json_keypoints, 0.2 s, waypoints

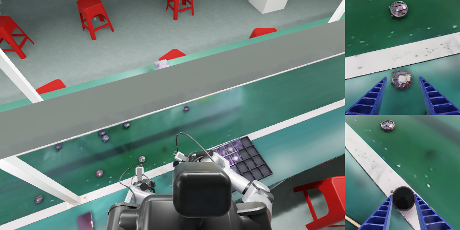R 395 24 31, 27 66 -70, 93 -38 0, 41. L 277 214 46, 51 6 -86, 15 -99 2, 61. Camera -83 49 1292, 56 0 -83, -1 -100 0
{"right": {"points": [362.8, -55.8, 114.5, 366.5, 35.3, 30.7, 423.4, 12.1, 30.5]}, "left": {"points": [216.0, 206.2, 148.6, 283.3, 173.4, 46.3, 271.2, 254.0, 44.9]}}

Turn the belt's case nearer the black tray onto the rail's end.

{"right": {"points": [361.8, -53.8, 114.4, 370.8, 35.4, 30.8, 416.8, 16.8, 30.7]}, "left": {"points": [215.4, 206.2, 143.2, 281.4, 173.2, 40.0, 270.2, 254.9, 39.7]}}
